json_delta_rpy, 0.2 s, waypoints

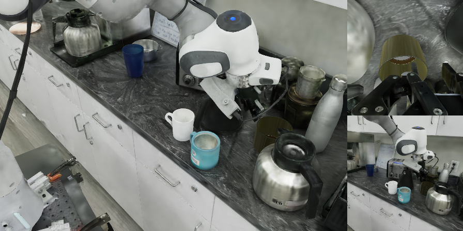R 664 -200 346, 38 3 -92, 15 98 9, 40. Camera 88 -651 925, 43 63 -65, 83 -56 0

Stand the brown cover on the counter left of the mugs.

{"arm": {"position": {"x": 27.8, "y": 5.4, "z": -2.0}, "rotation": {"roll": -2.5, "pitch": -0.1, "yaw": -0.9}}}
